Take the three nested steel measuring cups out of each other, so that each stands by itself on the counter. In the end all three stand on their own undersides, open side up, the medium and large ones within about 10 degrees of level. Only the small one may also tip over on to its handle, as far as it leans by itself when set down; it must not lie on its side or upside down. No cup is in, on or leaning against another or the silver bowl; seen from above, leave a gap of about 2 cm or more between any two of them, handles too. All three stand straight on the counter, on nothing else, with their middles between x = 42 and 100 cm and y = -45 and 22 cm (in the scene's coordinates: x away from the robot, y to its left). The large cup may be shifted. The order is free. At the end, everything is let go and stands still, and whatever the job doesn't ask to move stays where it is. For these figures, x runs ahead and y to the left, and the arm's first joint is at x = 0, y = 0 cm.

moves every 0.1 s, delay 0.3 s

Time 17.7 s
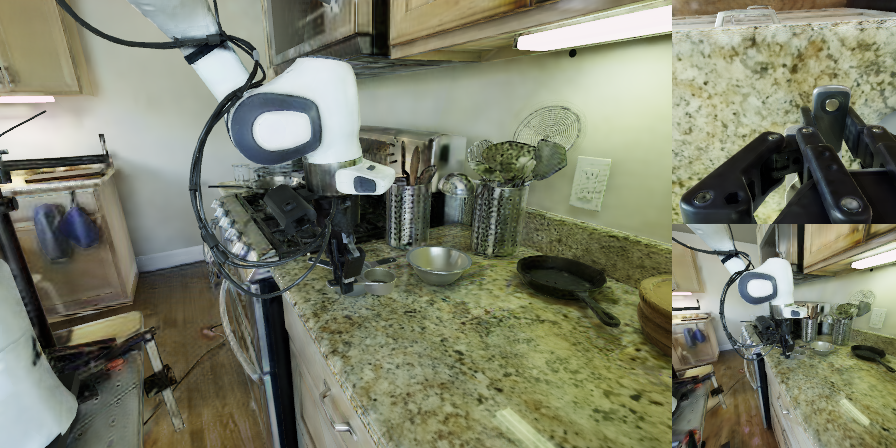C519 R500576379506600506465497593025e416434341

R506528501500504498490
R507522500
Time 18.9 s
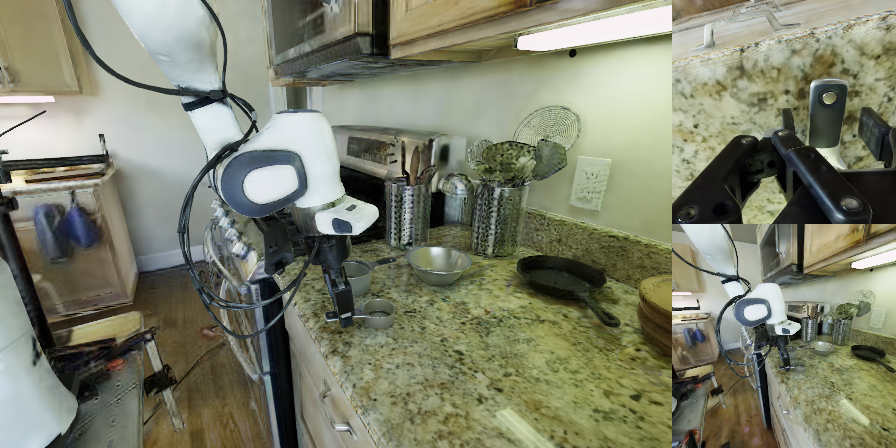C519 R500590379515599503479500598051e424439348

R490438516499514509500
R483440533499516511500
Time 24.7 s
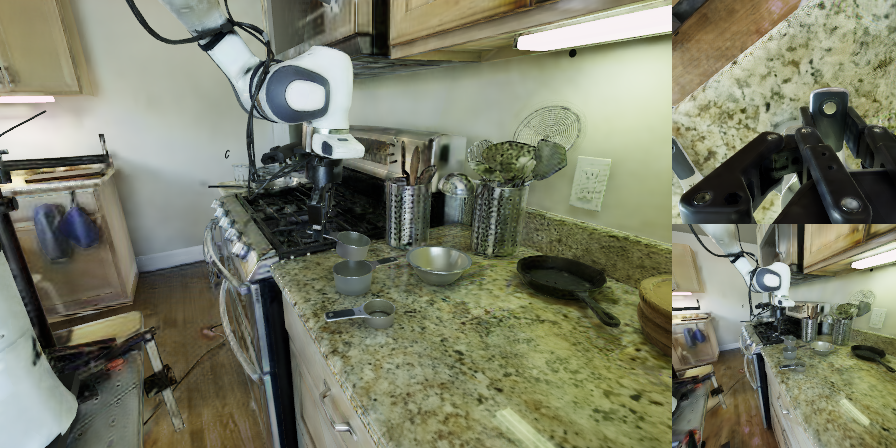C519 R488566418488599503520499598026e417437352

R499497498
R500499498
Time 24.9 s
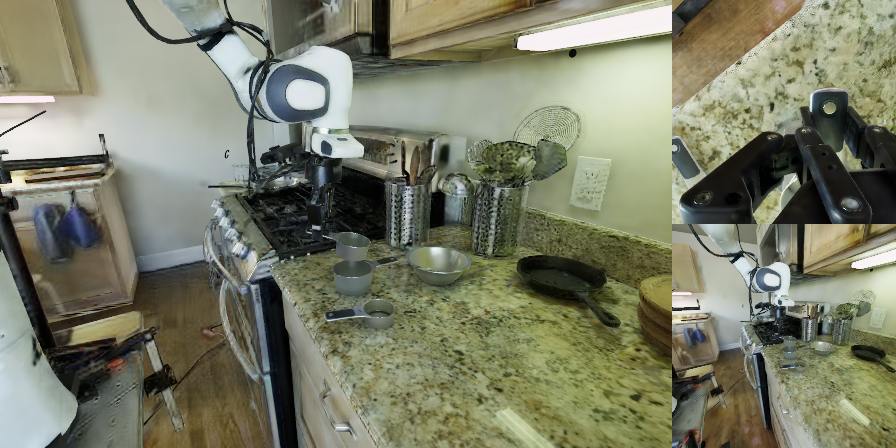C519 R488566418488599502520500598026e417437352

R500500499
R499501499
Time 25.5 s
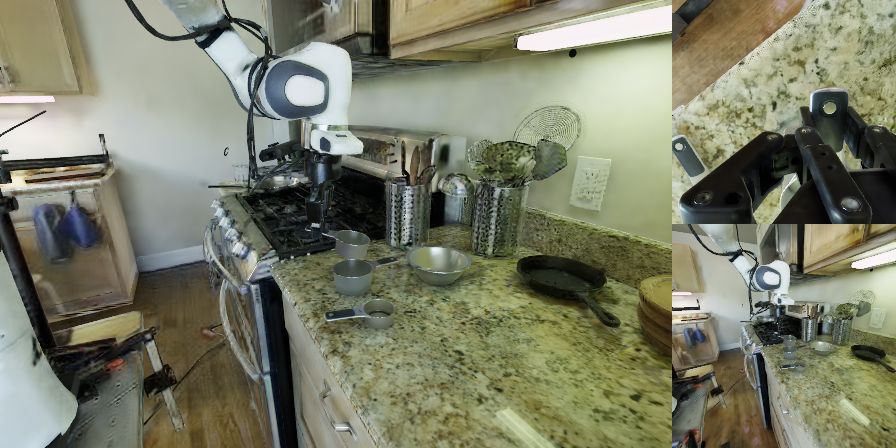C519 R488565417489599502521501598026e416437351

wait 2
R507497510500498498490
R513493520500497497490
R521494533499496495490
R527497542499496494490
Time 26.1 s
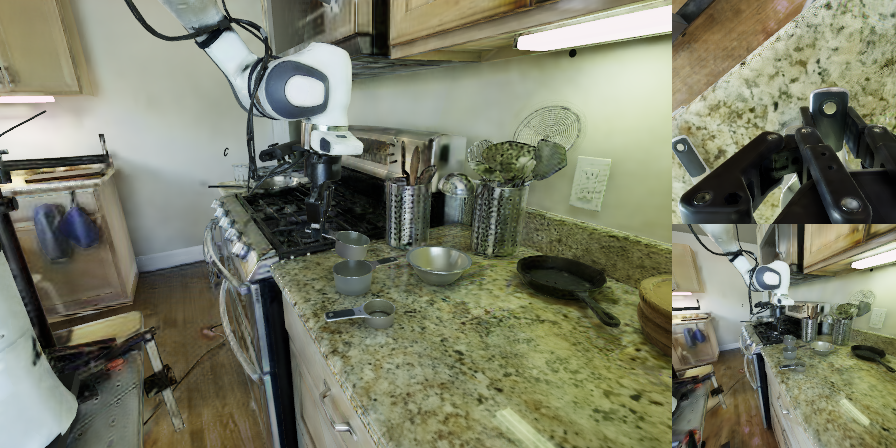C519 R488565417489599501521501598026e416437351

R528504544499496495490
R530511547499496496490
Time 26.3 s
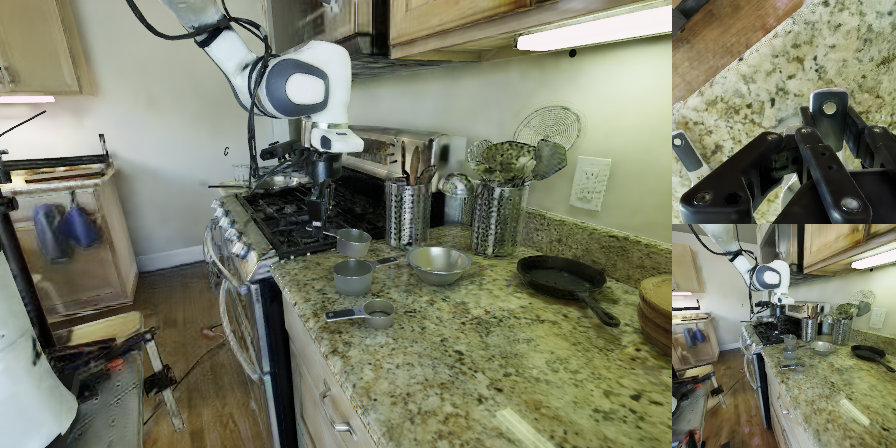C519 R489563419490600501519501598026e416437352

R532514548498496495490
R534516550498496495490
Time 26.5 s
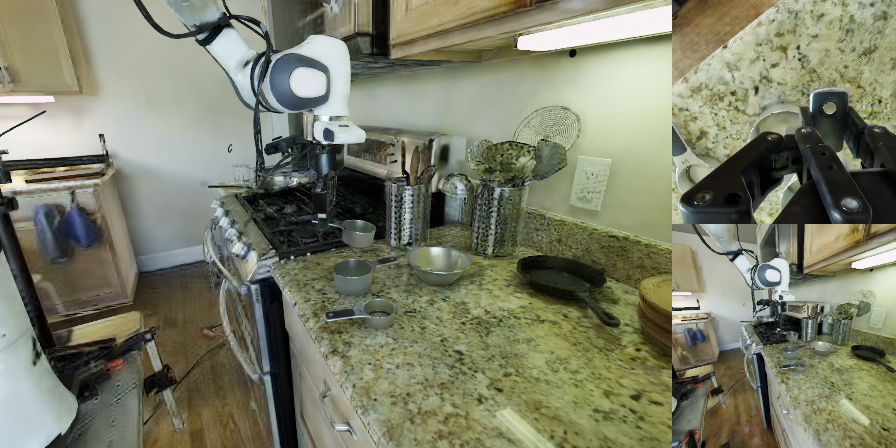C519 R492561423494600501517500599026e417437353

R533523550499496495490
R532529548499496495490
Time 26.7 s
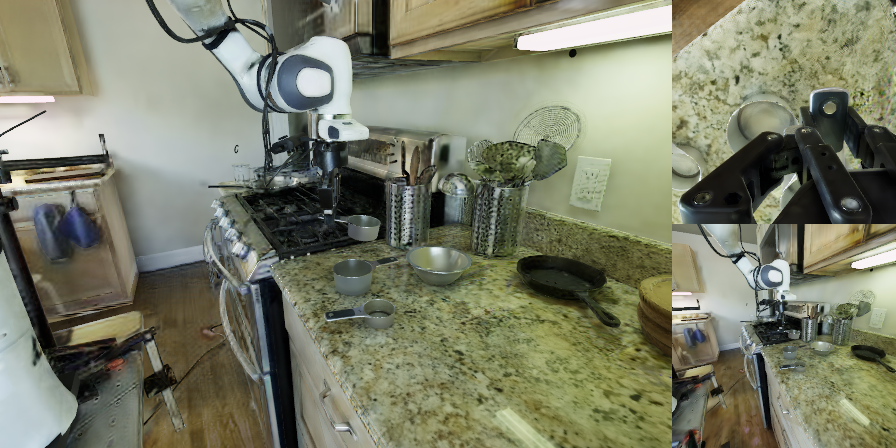C519 R495561429497600501515500599026e419439357

R528531542499496495490
R524539535500496495490
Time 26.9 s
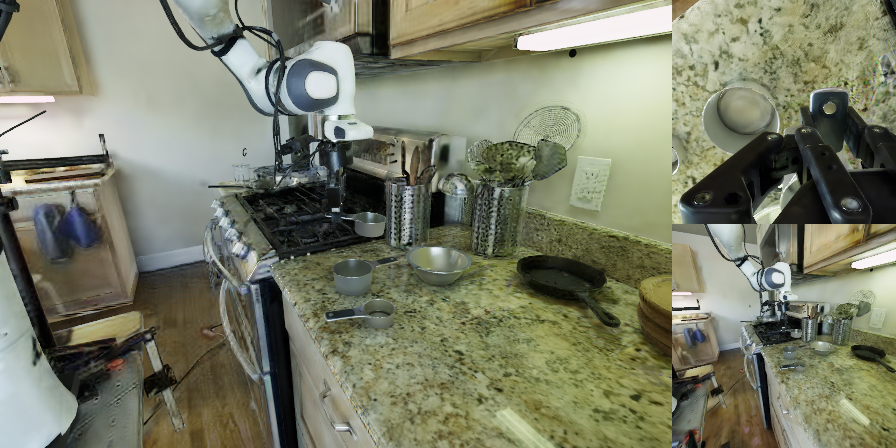C519 R499562434500600500513500599026e422442361

R520546530500496494490
R515538522501497496490
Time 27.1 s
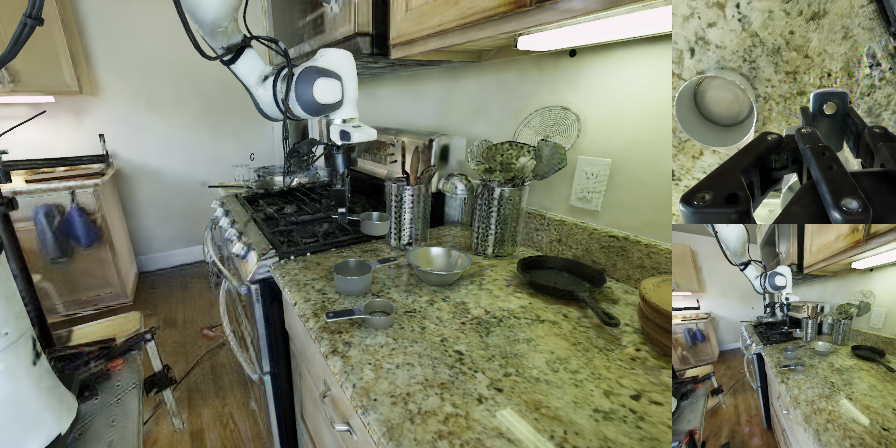C519 R502565440502600499511500599026e425445365

R511539517501498496490
R509538513501498496490
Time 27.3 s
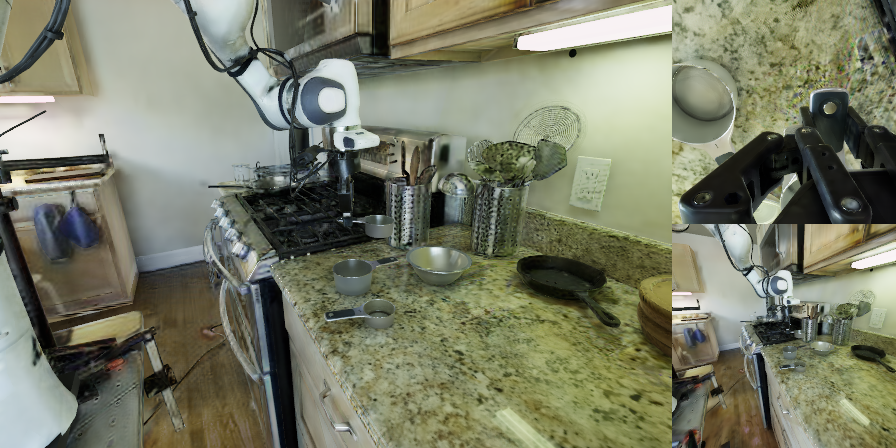C519 R505569444505600499508501600026e427449369

R508537511500498496490
R506536509
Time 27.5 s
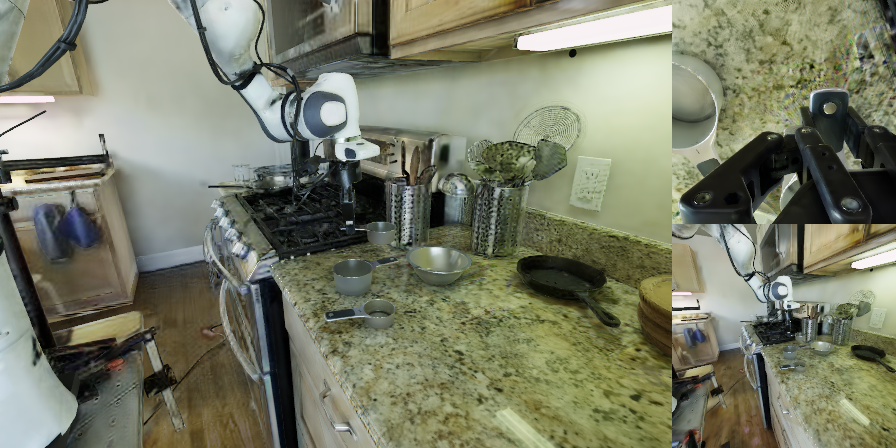C519 R506575446507600499507500600026e429452372

R505531508
R506526507
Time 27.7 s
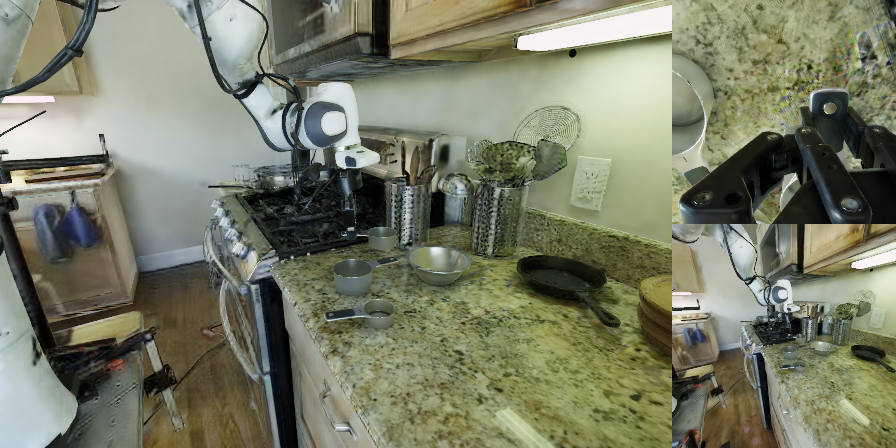C519 R507579447509600499506500600026e430454373

R507518507
R507513507
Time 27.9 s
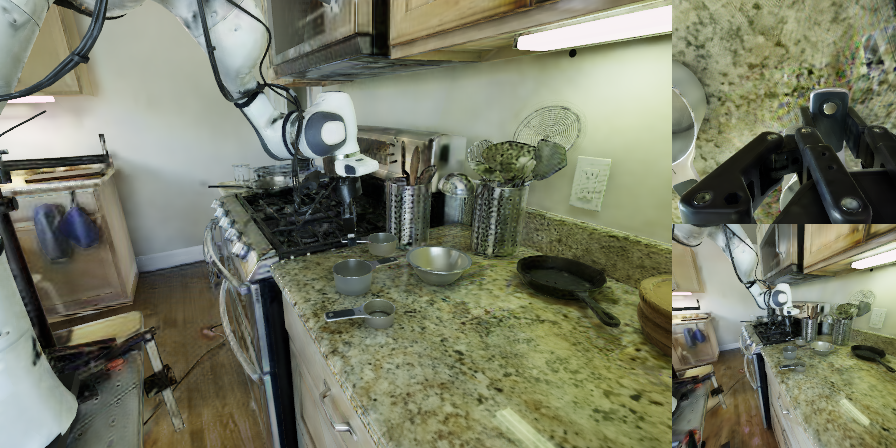C519 R507584447510600499505501600026e431455375

R507509507501500499525
R506508507501500499525
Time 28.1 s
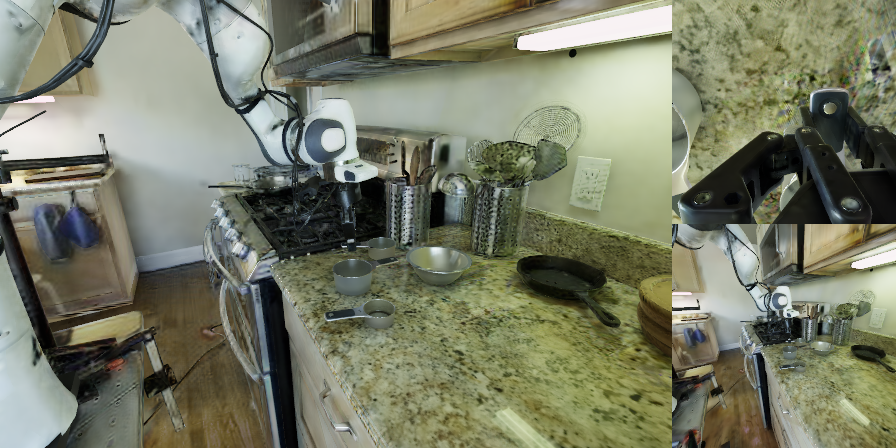C519 R507587447510600499505501600026e432457376

R506508507501500499525
R505508506501500500517
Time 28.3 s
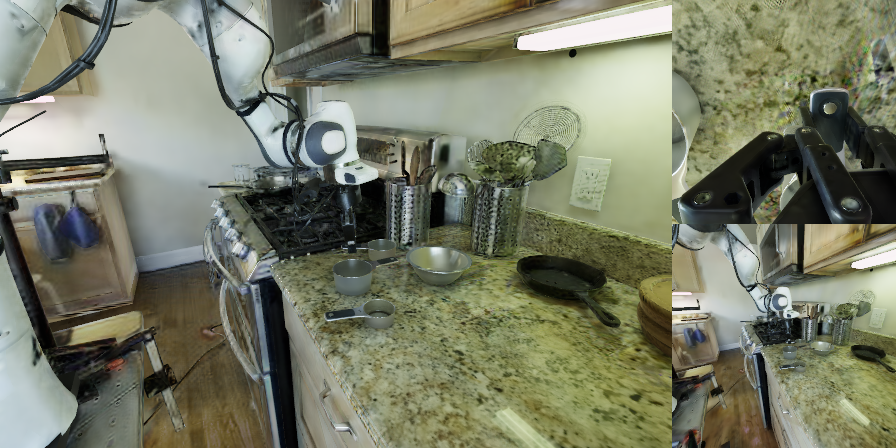C519 R507587447510599499505501600026e432457376

R504499505500500500507
R503488504
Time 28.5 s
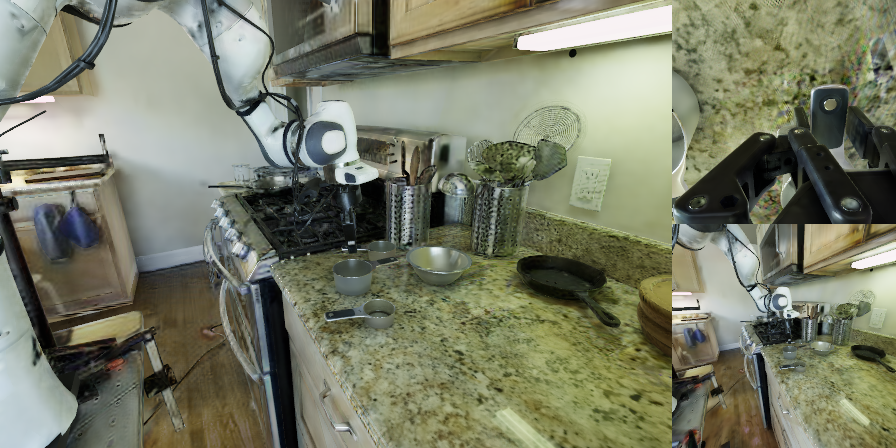C519 R507587447510599499505500600038e432457376

R502470500499500501500
R499456494498499503500
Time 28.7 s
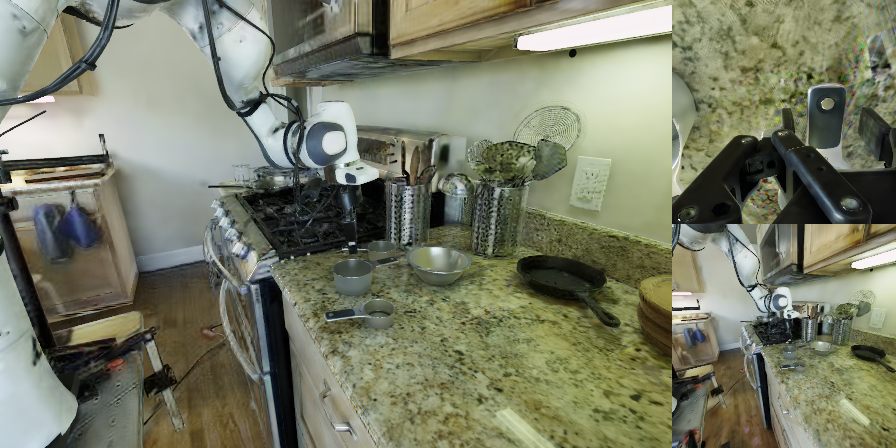C519 R508588448511599499505500600051e432458377

R494456478496498505500
R490462463496497506500
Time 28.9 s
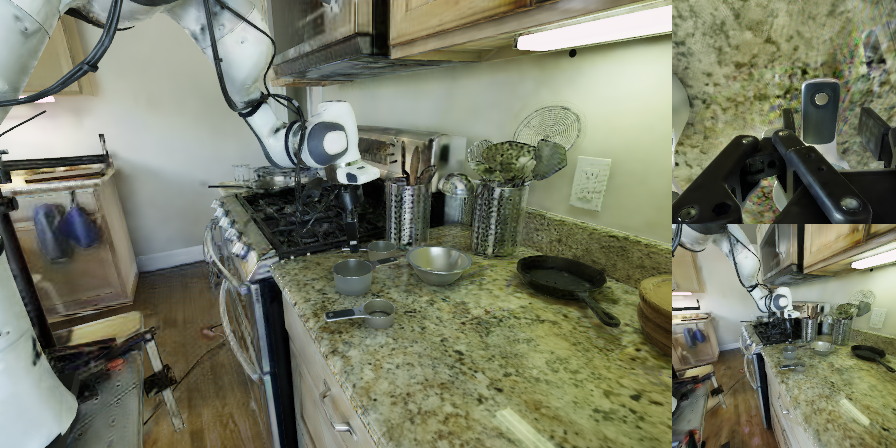C519 R509587449511599500505499600050e433458377

R488473457496497506500
R485486453497496506500
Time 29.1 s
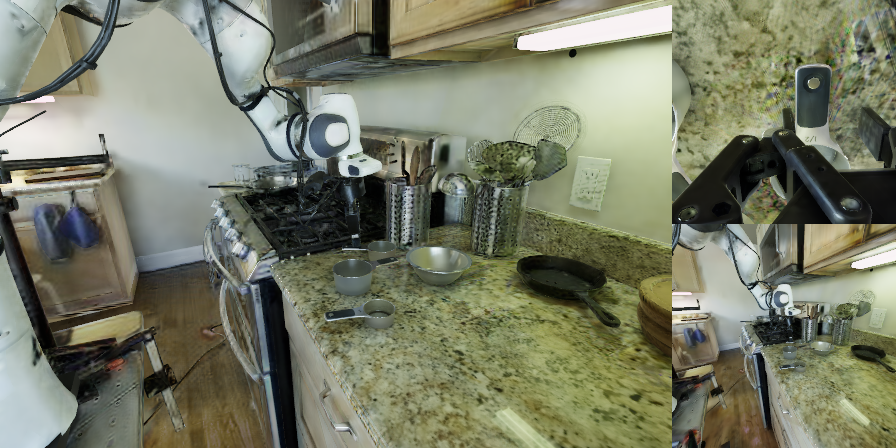C519 R510582449511599499505500600050e432456376

R483494455497496506500
R482498459497496506500
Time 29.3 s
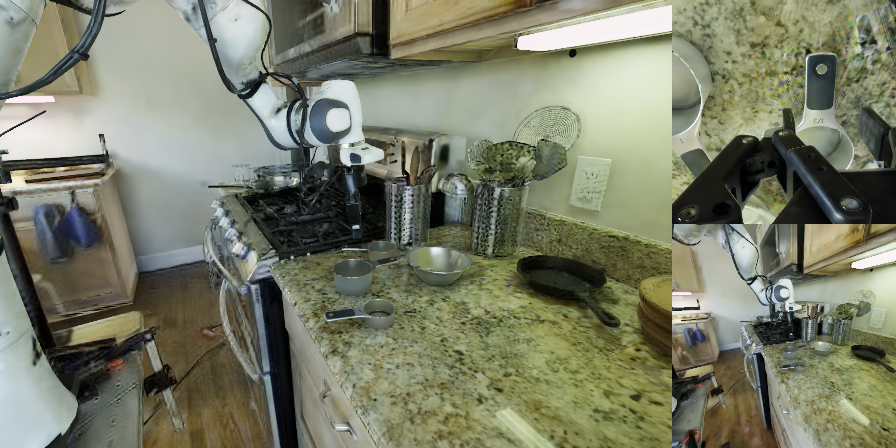C519 R510576446510600497505502600050e430454373

R483498464498496506500
R485496472499497505500
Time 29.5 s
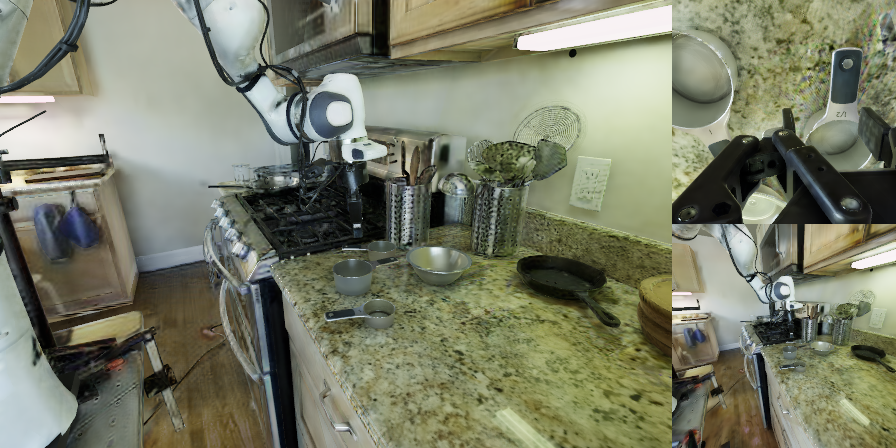C519 R510575440508600496504504600050e430451371

R486495476499497505500
R486495479499497504500
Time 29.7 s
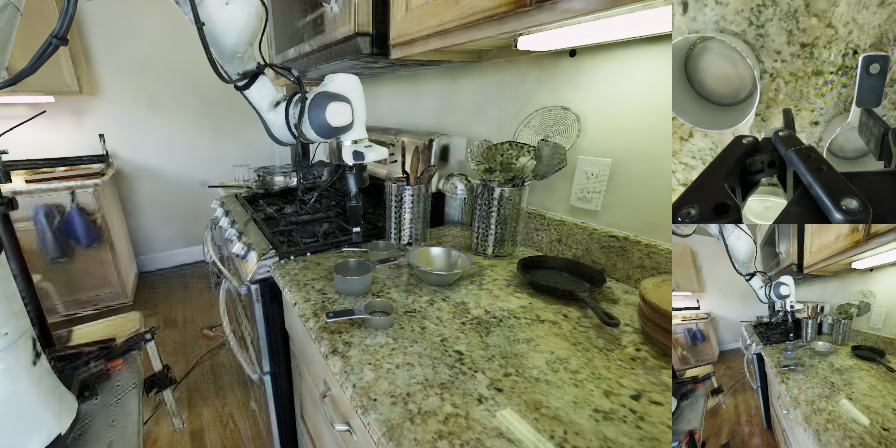C519 R509575435507600494503506600050e429450369

R486495480499497504500
R487495481499497504500
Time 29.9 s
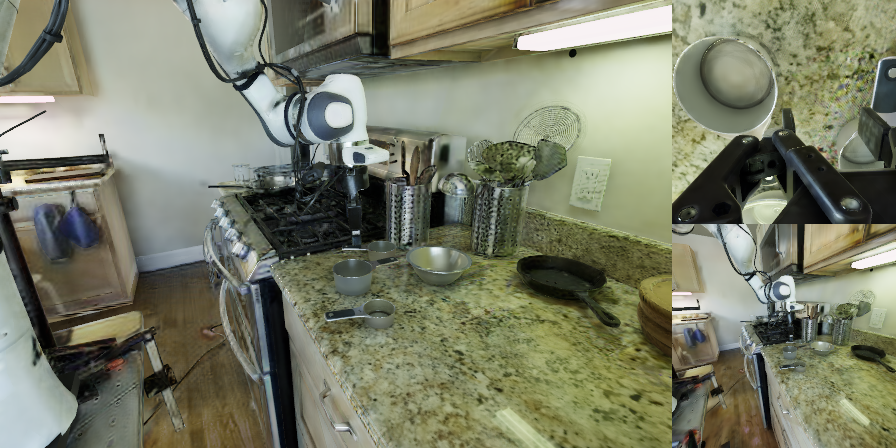C519 R509576432506600493503506600050e429449368

R487495481499497504500
R488495480499497504500
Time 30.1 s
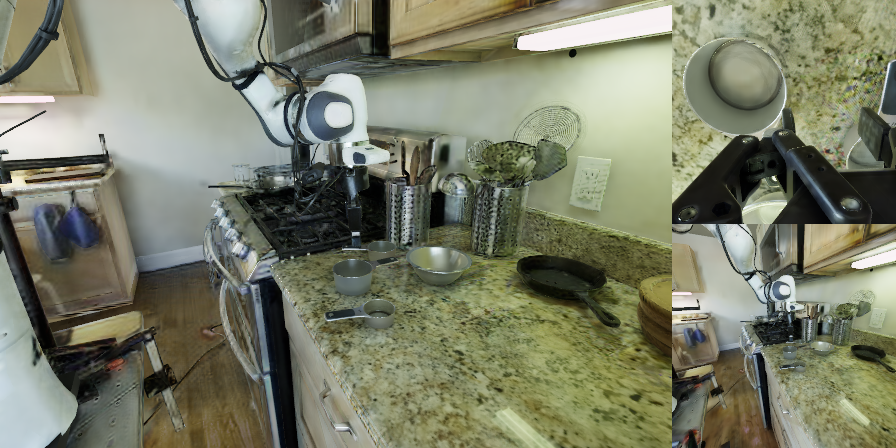C519 R508576430505600493503507600050e429449367

R488495481500497504500
R489495484500498504500
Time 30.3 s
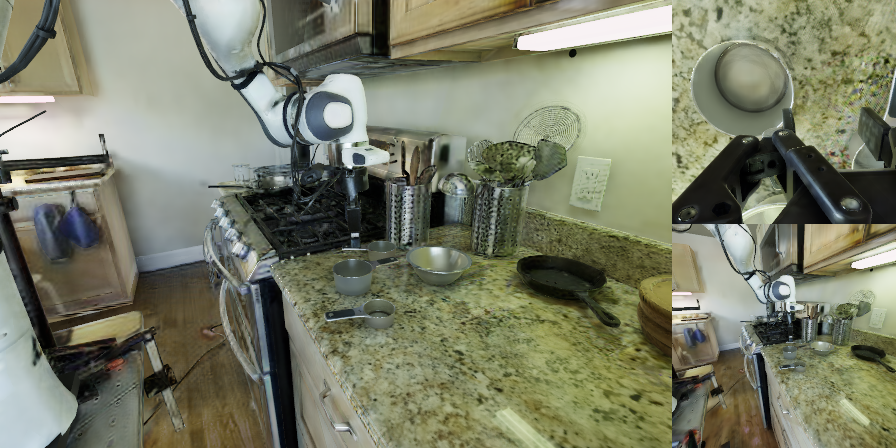C519 R508576429505600492502507600050e429448366

R489494487500498503500
R489494490500498503500
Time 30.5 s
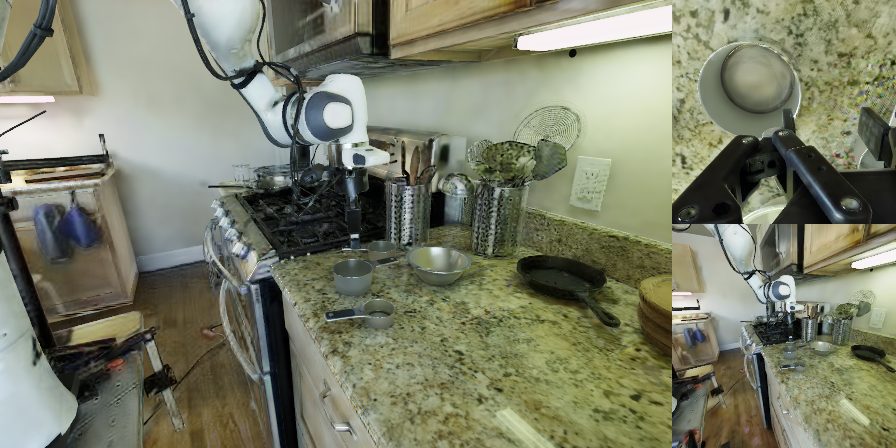C519 R508576427504600492502508600050e429448366

R489494492500498503500
R489494492500498503500
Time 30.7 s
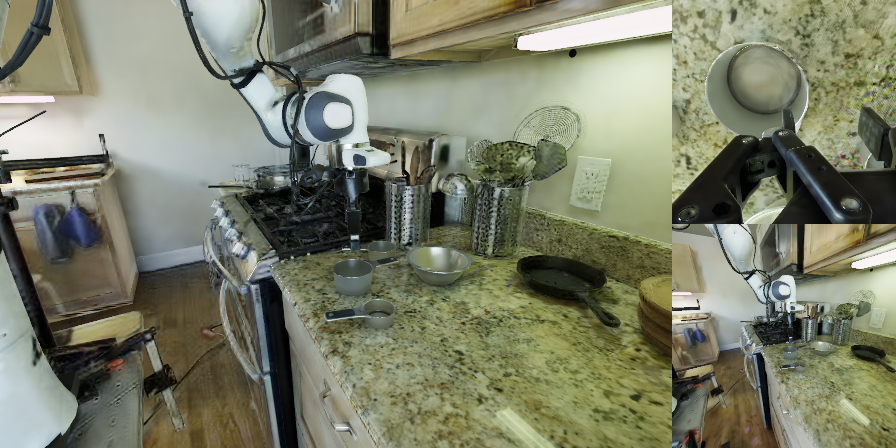C519 R508576426504600492502508600050e428447365

R489495492500498503500
R491495493501498503500
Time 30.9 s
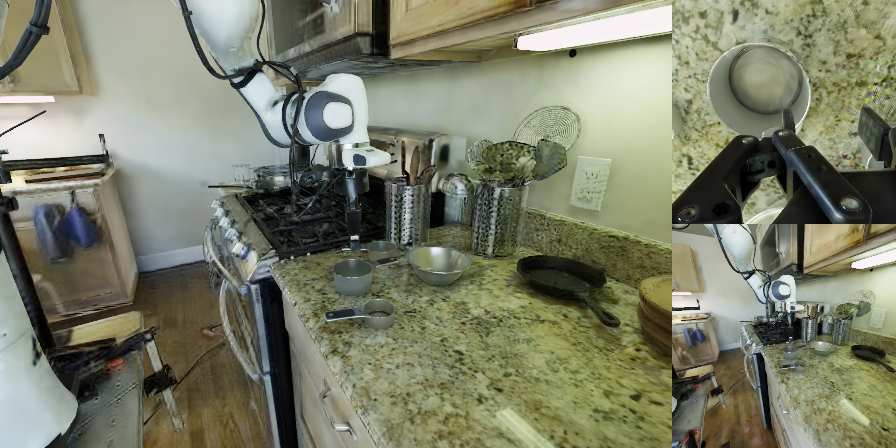C519 R507576426504600492502508600050e428447365

R493496495
R495498498
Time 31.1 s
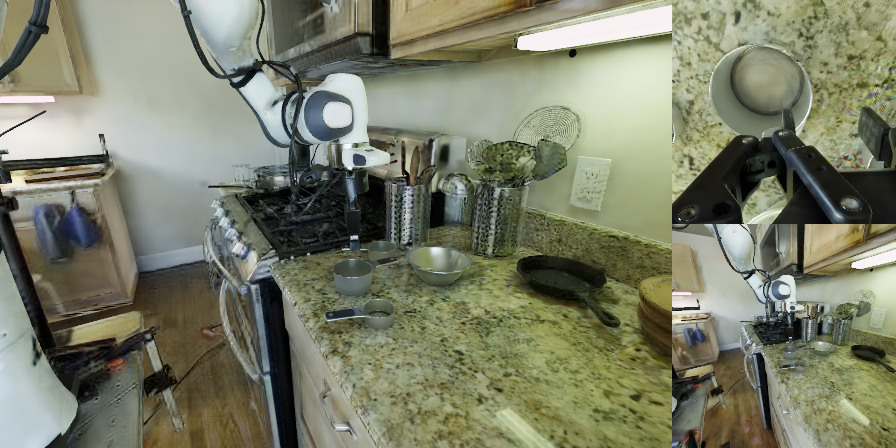C519 R507576425503600491501509600050e428447365

R497500501
R498501503
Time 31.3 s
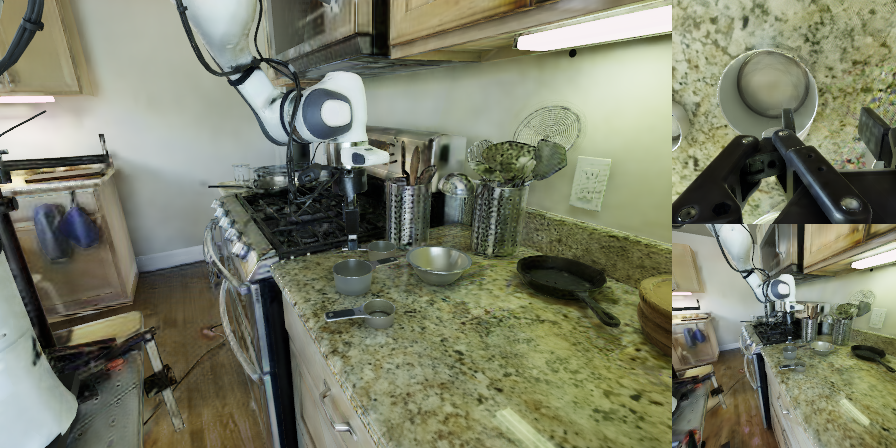C519 R506575424502600491500509600050e427446364

R500502503
R501502502
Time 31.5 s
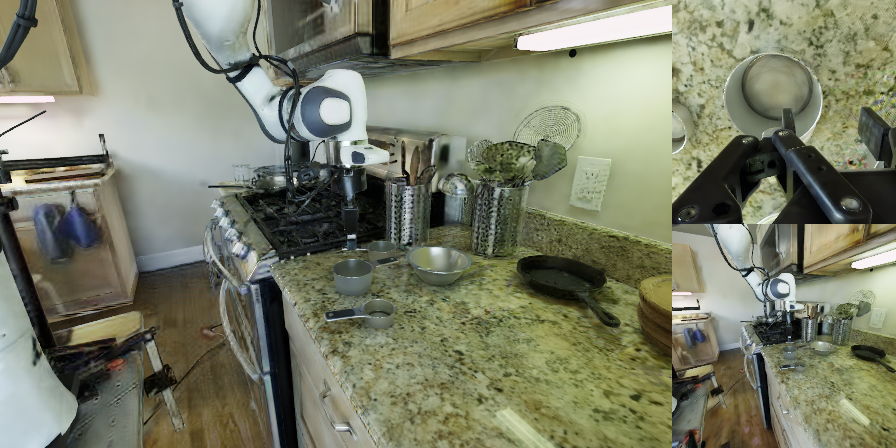C519 R505574423501600492500508600050e427445363

R502501501
R502501501
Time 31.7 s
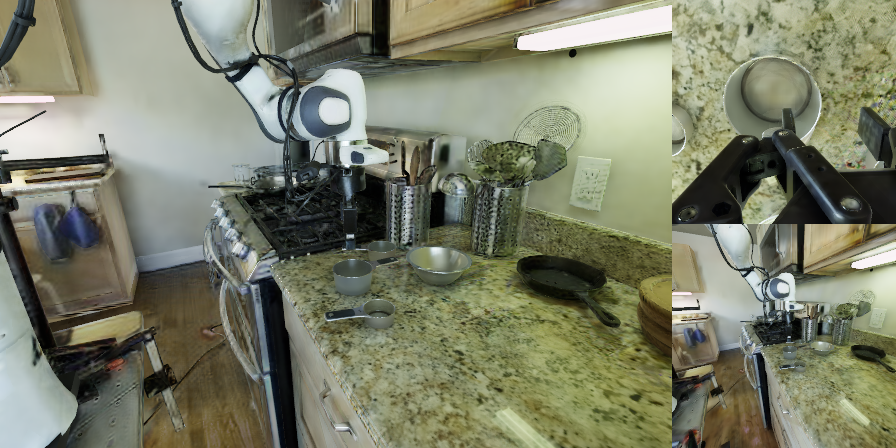C519 R504574423501600492499508600050e427445363

R502501501
R502501501
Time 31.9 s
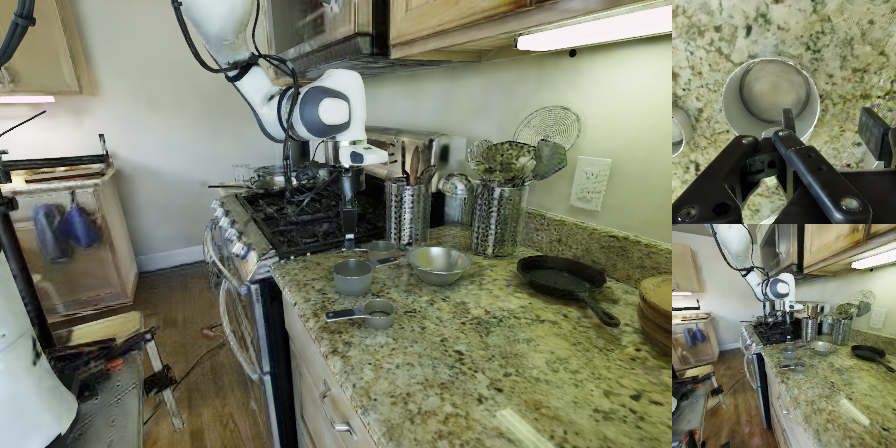C519 R504574424501600492500508600050e427445363

R502501501
R502501501
R502501501
R502501501
R502501501
R502501501
R502501501
R502501501
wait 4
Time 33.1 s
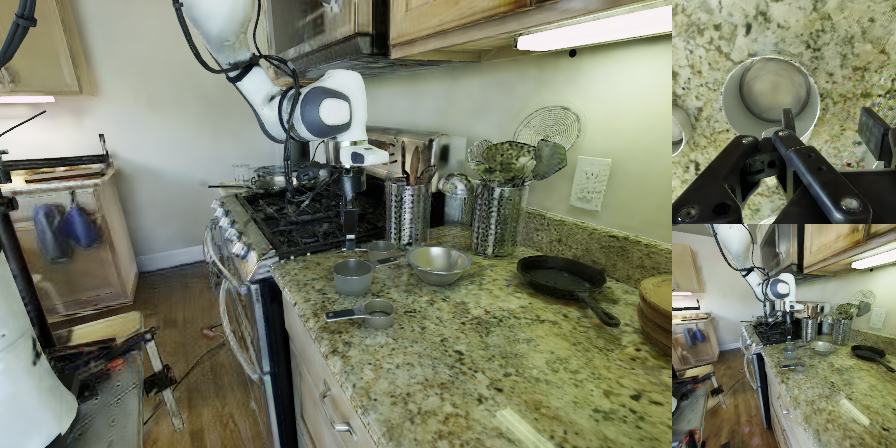C519 R505575424501600492500508600050e427446363

hold
R500509499499500500500
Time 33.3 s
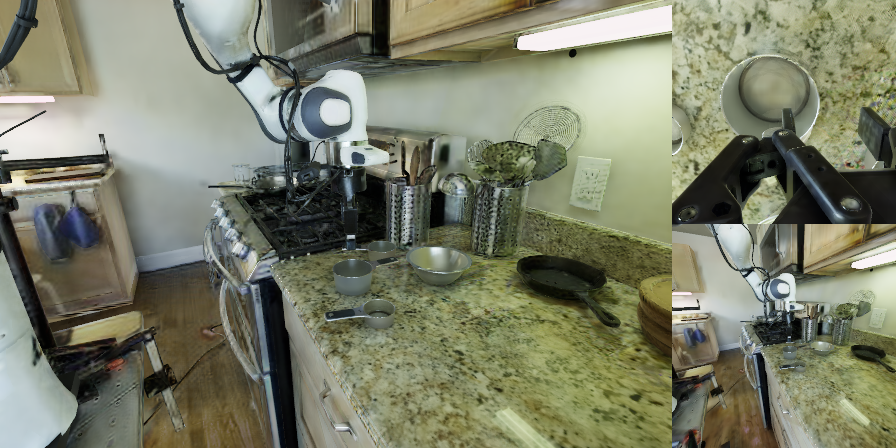C519 R505575424501600492500508600050e427446363

R501518499
R501525499499499499500
R503528499
R504525500
R504522499
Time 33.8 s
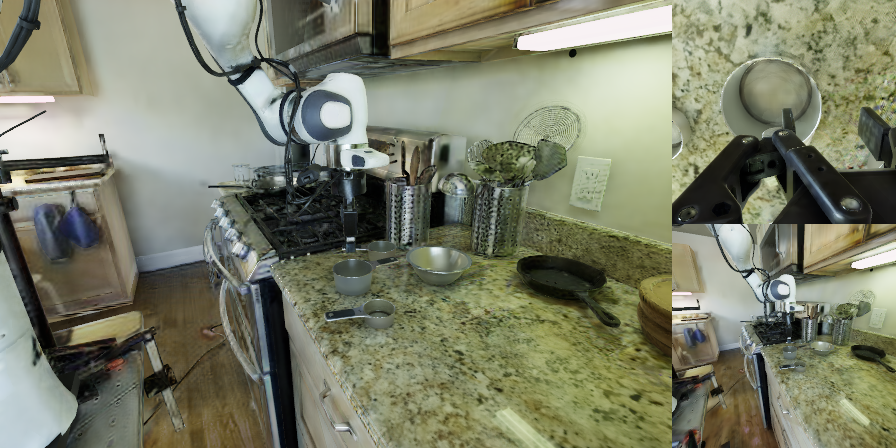C519 R505577423500600492500508600050e428447364

R504516499
R504512500
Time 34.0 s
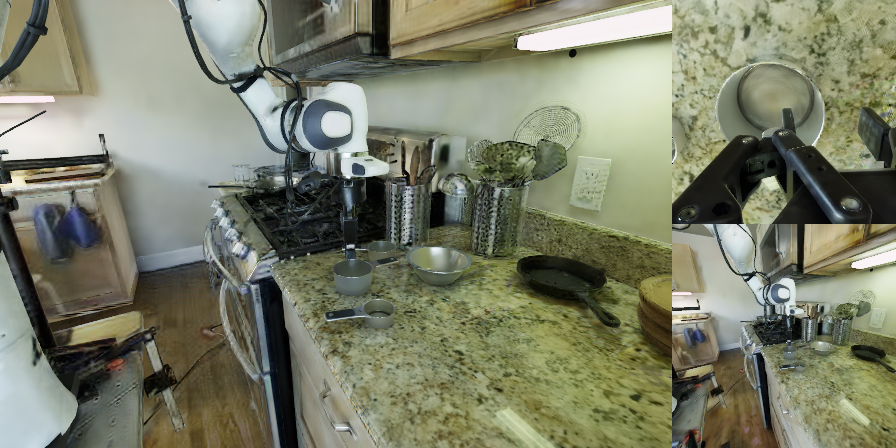C519 R504581423500600491499509600050e430448365

R504507500
R503503500
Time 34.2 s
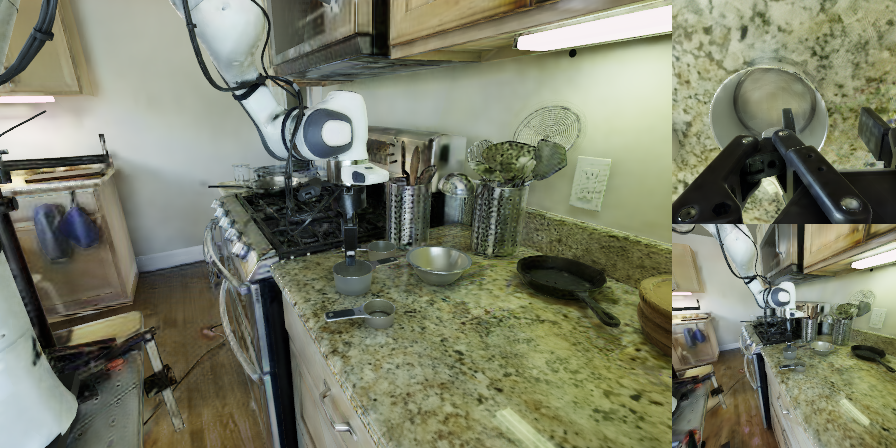C519 R504585423500600491499509600050e431449367

R503501501500499498460
R503500501500499498460
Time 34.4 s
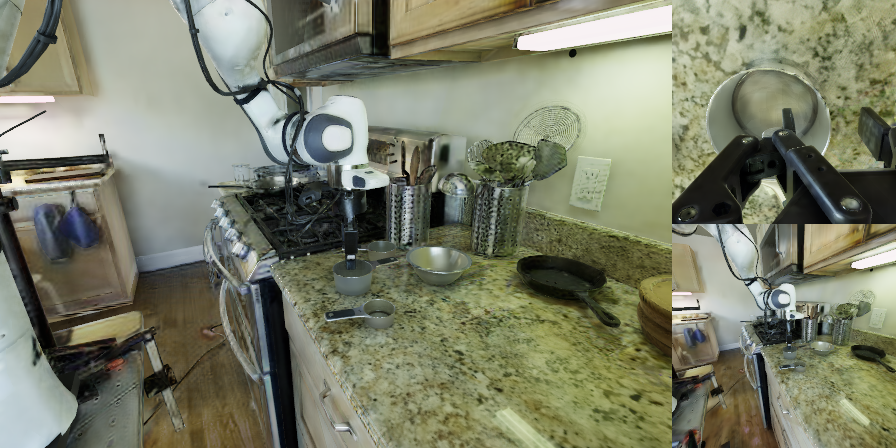C519 R505586423500600491499509600050e431450367

R503500501500499498460
R503500500500499498463
